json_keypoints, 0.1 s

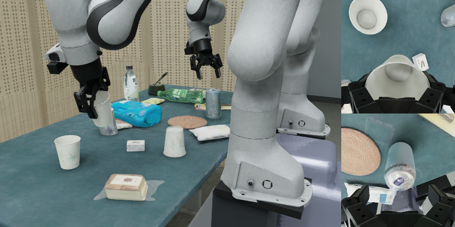R 331 -245 170, -38 25 -89, -52 -85 -1, 85. L 396 359 179, 7 -35 -93, 21 -91 36, 65. Camera -196 990 428, 48 -83 -30, -86 -50 0
{"right": {"points": [376.5, -274.9, 276.7, 358.0, -200.3, 170.8, 303.2, -289.5, 169.2]}, "left": {"points": [388.0, 401.9, 291.2, 404.9, 320.4, 194.7, 387.2, 398.2, 163.8]}}

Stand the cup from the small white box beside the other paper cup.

{"right": {"points": [377.0, -262.1, 267.5, 354.6, -192.8, 158.7, 309.0, -287.2, 158.4]}, "left": {"points": [383.3, 406.6, 250.9, 395.6, 342.6, 141.4, 376.6, 424.5, 125.0]}}
